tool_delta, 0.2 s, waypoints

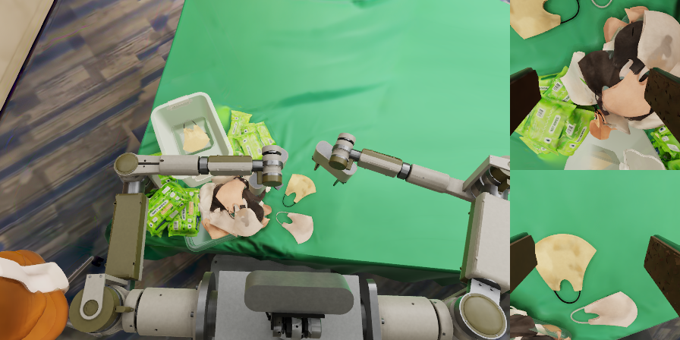R 260 1165 417, 0 100 0, 74 0 -68, 84. L 28 1078 355, -3 100 4, -66 1 -75, 83. Camera 1278, -1 94 35, 100 1 0

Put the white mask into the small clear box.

R556524481500501503501 L561504531499501494501
